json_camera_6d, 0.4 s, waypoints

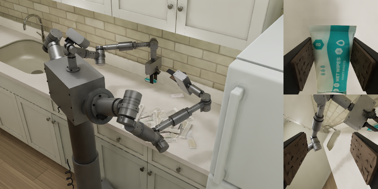R 176 -124 1902, -58 -47 67, 40 55 73, 51. L 85 -102 2268, 2 86 52, -56 44 -70, 39. Camera 1275, 0 -83 -56
{"right": {"position": [0.176, -0.124, 1.902], "rotation": [0.707, -0.695, 0.129, 0.403, 0.546, 0.735], "gripper": 0.051}, "left": {"position": [0.085, -0.102, 2.268], "rotation": [0.828, 0.277, -0.488, -0.561, 0.437, -0.703], "gripper": 0.039}}

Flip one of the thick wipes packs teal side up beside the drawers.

{"right": {"position": [0.172, -0.123, 1.905], "rotation": [0.703, -0.698, 0.138, 0.402, 0.549, 0.733], "gripper": 0.051}, "left": {"position": [0.080, -0.118, 2.283], "rotation": [0.824, 0.299, -0.481, -0.566, 0.448, -0.692], "gripper": 0.034}}
